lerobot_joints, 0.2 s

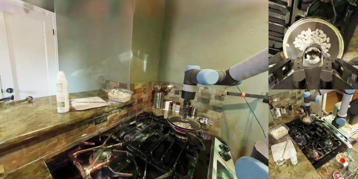R joints -228 -91 120 -119 -90 -63, 392 -231 150, 0 0 -100, 26 -97 0, 40. Camera 258 483 414, 60 -78 -19, -78 -62 7
{"j1.pos": -227.8, "j2.pos": -90.8, "j3.pos": 120.2, "j4.pos": -119.2, "j5.pos": -89.8, "j6.pos": -62.6, "grip.pos": 47}

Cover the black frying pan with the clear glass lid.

{"j1.pos": -227.8, "j2.pos": -90.5, "j3.pos": 120.6, "j4.pos": -119.8, "j5.pos": -89.8, "j6.pos": -62.6, "grip.pos": 0}
